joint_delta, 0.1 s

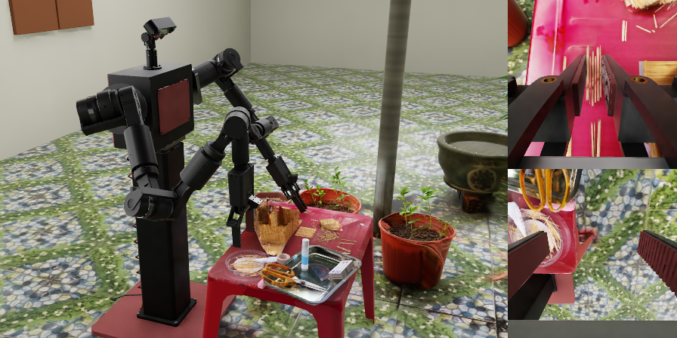R joints -69 62 126 -110 44 141 16, 451 -426 183, 2 2 -100, -2 -100 -2, 86. L joints 53 82 -32 -101 -3 94 -87, 466 177 30, 57 0 -82, -1 -100 0, 16. Camera 939 -1676 886, -32 88 -34, 94 34 0

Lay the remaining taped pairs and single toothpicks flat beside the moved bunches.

L510504498505508491502496
